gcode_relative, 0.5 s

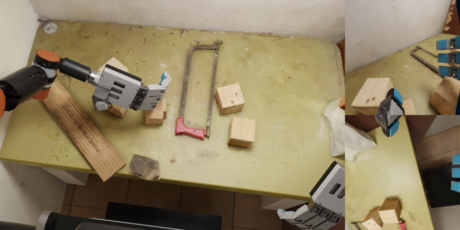R 272 -482 152, 55 0 -84, 48 -82 32, 141, tips -102 -34 150, -164 -200 127, -134 -219 125, -105 -236 123. L 550 140 136, 84 -1 -54, 6 -99 12, 106, tips -102 46 144, -136 174 141, -106 188 141, -74 198 139. Camera 62 -55 1167, 35 4 -93, 12 -99 0

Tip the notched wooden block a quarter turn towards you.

T1 G91 G1 X0.0 Y0.0 Z0.0 A0.0 B0.0 C0.0 S141.5
T2 G91 G1 X29.4 Y45.7 Z-18.7 A1.6 B16.0 C22.5 S109.0
T2 M100 (ring) -0.6 1.0 -0.1
